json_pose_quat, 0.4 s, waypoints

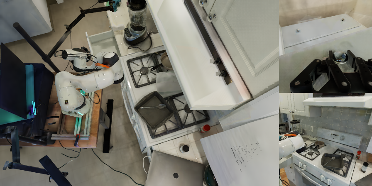R -20 522 -139, 31 51 -80, -31 85 42, 33. Camera 457 -399 1404, -1 34 -94, 100 2 0
{"arm": {"position": [-0.020, 0.522, -0.139], "rotation": [0.194, -0.112, 0.943, 0.247], "gripper": 0.033}}

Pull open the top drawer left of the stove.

{"arm": {"position": [-0.041, 0.516, -0.137], "rotation": [0.193, -0.105, 0.944, 0.245], "gripper": 0.000}}
